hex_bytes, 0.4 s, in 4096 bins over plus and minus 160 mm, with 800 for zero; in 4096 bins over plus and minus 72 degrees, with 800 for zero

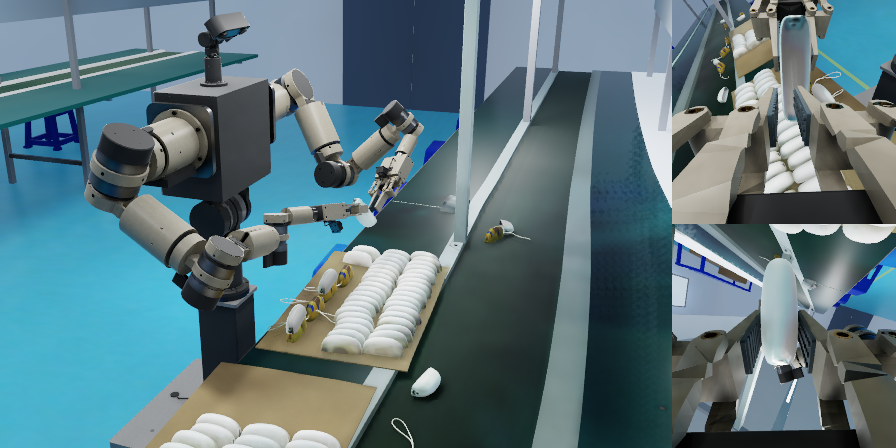R 61 633 1843, 65 19 74, -75 32 58, 26. L 107 636 1882, -40 48 -78, -75 32 58, 13. Camera 861, 0 34 94, 100 0 0

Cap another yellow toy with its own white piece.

800800800800800800FFF8067F8748800800800CFB
